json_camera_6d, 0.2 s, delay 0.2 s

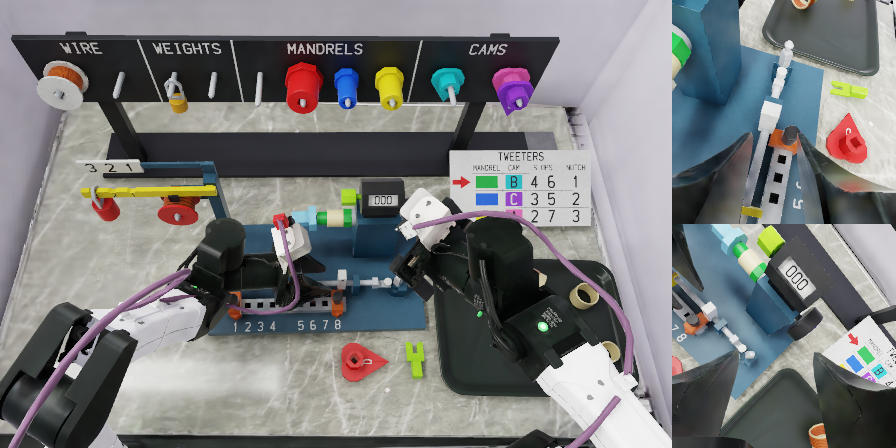R 123 29 787, -53 -41 75, 64 -77 3, 70. L -23 89 901, 95 -4 32, 23 78 -58, 42. Camera 951, 3 -46 -89
{"right": {"position": [0.123, 0.029, 0.787], "rotation": [-0.560, -0.494, -0.666, 0.639, -0.769, 0.033], "gripper": 0.070}, "left": {"position": [-0.023, 0.089, 0.901], "rotation": [0.222, -0.628, -0.746, 0.233, 0.777, -0.585], "gripper": 0.042}}

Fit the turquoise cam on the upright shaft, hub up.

{"right": {"position": [0.163, -0.084, 0.771], "rotation": [-0.218, -0.396, -0.892, 0.915, -0.401, -0.045], "gripper": 0.070}, "left": {"position": [-0.018, 0.077, 0.895], "rotation": [0.203, -0.606, -0.769, 0.239, 0.792, -0.562], "gripper": 0.042}}
